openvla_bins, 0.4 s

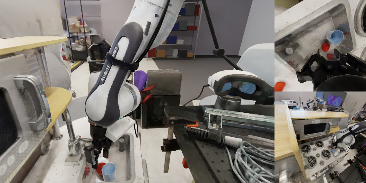R -138 264 559, -6 97 24, -41 19 -89, 63. Camera 447, 0 -92 -39

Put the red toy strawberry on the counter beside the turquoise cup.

133 139 130 128 128 128 183
